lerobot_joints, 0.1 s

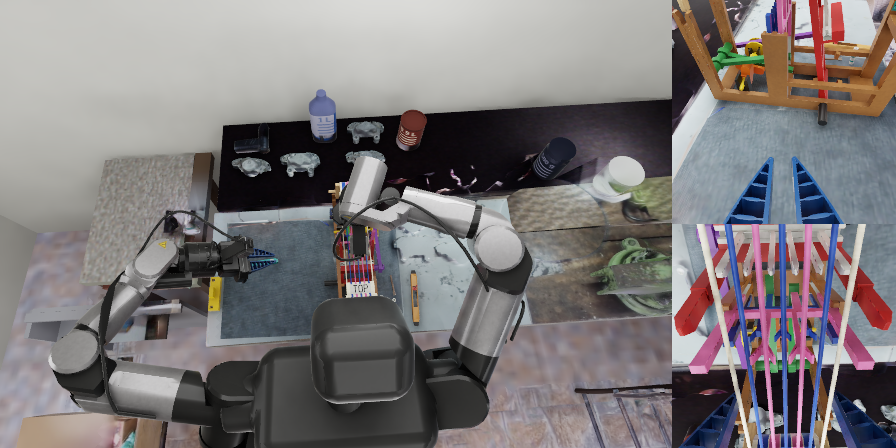R joints -123 -52 89 -93 72 -81 -22, 423 -56 213, 21 0 -98, -1 100 0, 69. L joints -55 99 -65 -107 -15 -50 7, 344 178 150, 15 -85 -50, -98 -17 0, 14. Camera 21 -1 1133, 39 -1 -92, -6 -100 -2
{"right_j1.pos": -123.1, "right_j2.pos": -52.1, "right_j3.pos": 88.9, "right_j4.pos": -92.9, "right_j5.pos": 72.2, "right_j6.pos": -80.9, "right_j7.pos": -22.1, "right_grip.pos": 68, "left_j1.pos": -55.1, "left_j2.pos": 98.7, "left_j3.pos": -65.3, "left_j4.pos": -107.2, "left_j5.pos": -14.5, "left_j6.pos": -49.7, "left_j7.pos": 7.3, "left_grip.pos": 14}

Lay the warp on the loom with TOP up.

{"right_j1.pos": -122.7, "right_j2.pos": -52.1, "right_j3.pos": 89.3, "right_j4.pos": -93.5, "right_j5.pos": 72.7, "right_j6.pos": -80.2, "right_j7.pos": -21.6, "right_grip.pos": 28, "left_j1.pos": -55.1, "left_j2.pos": 98.7, "left_j3.pos": -65.3, "left_j4.pos": -107.2, "left_j5.pos": -14.5, "left_j6.pos": -49.7, "left_j7.pos": 7.3, "left_grip.pos": 13}
